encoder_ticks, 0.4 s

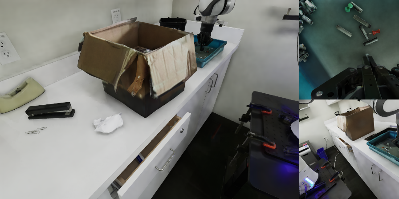R joints -25 37 -17 -92 14 128 -99, 544 -430 32, 1 0 -100, -78 63 -1, 5. Camera 398 623 439, 35 -68 -64, -89 -45 -1
1769,2468,1856,997,2209,3500,917,5

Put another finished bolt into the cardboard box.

1853,2302,1842,965,2145,3368,1023,0
